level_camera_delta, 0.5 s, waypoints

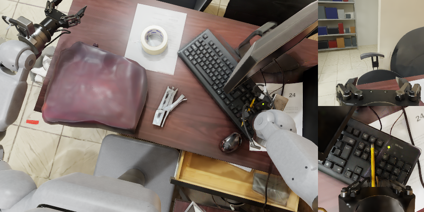R 338 931 112, 10 97 22, 90 1 -44, 14. L -305 813 520, 48 30 83, 87 -1 -50, 88. Camera 1135, 0 99 16, 100 0 0

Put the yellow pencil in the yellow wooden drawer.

R500477499501500500486
